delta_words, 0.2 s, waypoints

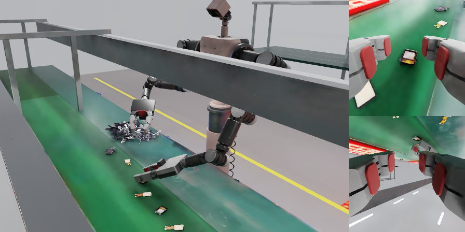R -206 685 1636, -5 36 -93, 100 -1 -6, 56. L -167 808 1350, -78 47 41, 47 3 88, 70. Base. Camera 855, 0 34 94, 100 0 0

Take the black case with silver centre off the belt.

R right 0 close 1 L right 1 down 2 away 1 tipaway 0 close 1 B500500500
